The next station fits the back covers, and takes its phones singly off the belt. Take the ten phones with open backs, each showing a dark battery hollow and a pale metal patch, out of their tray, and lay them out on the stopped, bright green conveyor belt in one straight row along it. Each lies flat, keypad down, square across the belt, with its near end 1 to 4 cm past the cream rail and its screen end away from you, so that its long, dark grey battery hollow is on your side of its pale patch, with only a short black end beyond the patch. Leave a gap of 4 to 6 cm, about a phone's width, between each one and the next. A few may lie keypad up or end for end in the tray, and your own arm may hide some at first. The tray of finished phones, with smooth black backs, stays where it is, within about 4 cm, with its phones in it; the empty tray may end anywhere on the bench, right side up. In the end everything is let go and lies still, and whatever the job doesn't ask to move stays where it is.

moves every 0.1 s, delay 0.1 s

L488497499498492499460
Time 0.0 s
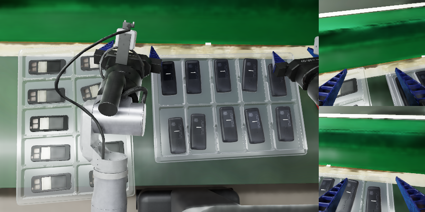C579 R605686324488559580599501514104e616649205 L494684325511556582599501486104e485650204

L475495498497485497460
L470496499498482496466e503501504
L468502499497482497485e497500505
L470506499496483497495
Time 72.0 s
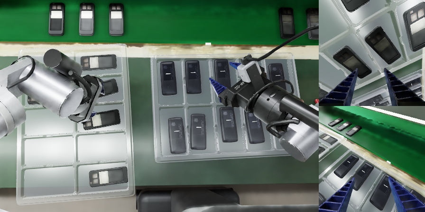C579 R552687308447555565577499564073e632646213 L469702286516598510534485593057e432589236

R477497481502493501500 L496502486496486494500
R485497488502495501500 L497502492497491496500
R487498490502495501500 L496502494497490497500
R488498490502494501500 L497501495497489497500
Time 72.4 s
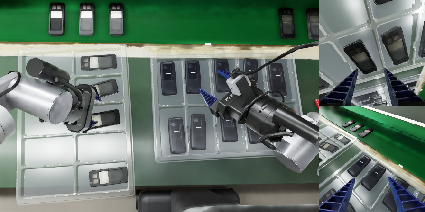C579 R545686301441552562571498570073e631646211 L469703281522597508516488598057e430589232

R489498490501494501500 L496502495497490497500
R492498493502495500500 L497502496497490497500
R492497495502495500500 L496502496497491497500
R493498495502495501500 L496502497497491497500
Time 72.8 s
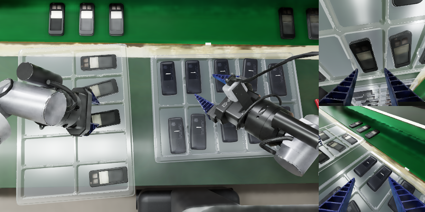C579 R541686298436550558566497575073e633645212 L469704278526596507501492600057e430589231

R494498496502496501500 L496502498498493498500
R495500495502495500500 L497503498497491497500
R494499496502494500500 L498504497496488496500
R495500497502495500500 L498505497497490496500
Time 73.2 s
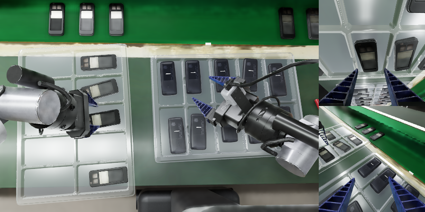C579 R539685296432548555561496579073e636644214 L468705277530595507488497599057e429590230

R496499498501497500500 L499503498498495498500
L498501500
hold
hold
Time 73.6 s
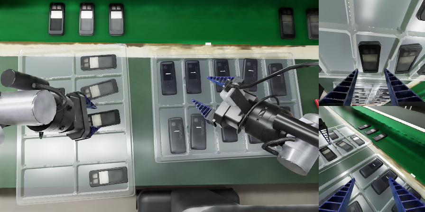C579 R538685295430547553558495581073e637643216 L468706276532595506481500598057e429591229

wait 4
L500505500
L500510500
L500511499
L499510497
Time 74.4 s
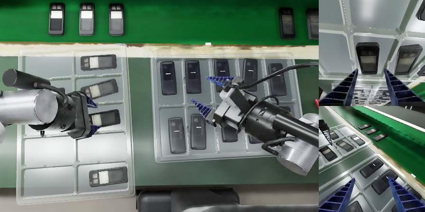C579 R538685295430547553558495581073e637643216 L468708277532594507481499598057e430592230

L499509497
L499509497
L499509498
L499508498
